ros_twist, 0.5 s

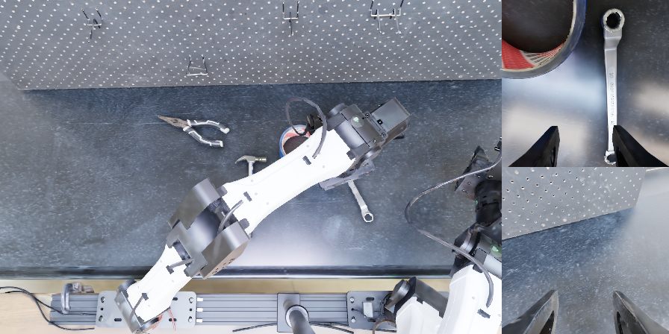R 264 -391 150, 80 -31 -51, -37 -93 0, 41. L 260 -135 69, 3 -5 -100, 32 -95 5, 41. Camera 55 -9 872, 26 5 -96, 0 -100 -6

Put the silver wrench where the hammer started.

right_twist: {linear: {x: 0.000, y: 0.000, z: -0.003}, angular: {x: 0.00, y: 0.00, z: 0.00}}
right_gripper: {position: 0.042}
left_twist: {linear: {x: -0.001, y: 0.000, z: 0.002}, angular: {x: 0.01, y: 0.01, z: 0.00}}
left_gripper: {position: 0.042}
